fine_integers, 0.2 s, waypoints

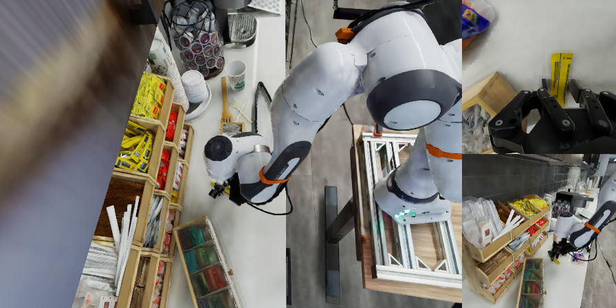R 570 30 14, 10 -6 -99, 45 89 -1, 42. Camera 393 352 932, 17 -44 -88, -98 -14 -12
57046,2994,1378,6997,29517,-590,4218

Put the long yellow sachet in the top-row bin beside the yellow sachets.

57503,3030,1034,6734,29358,-409,4204
